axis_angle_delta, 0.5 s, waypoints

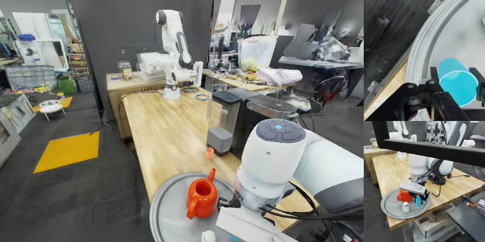R 311 437 55, 0 1 -100, 81 59 0, 41. Camera 204 675 531, 77 -40 -50, -45 -89 1

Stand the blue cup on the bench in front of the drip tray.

position: -0.3 -0.7 1.0; rotation: -0.73 0.47 0.49 1.1; gripper: 0.0
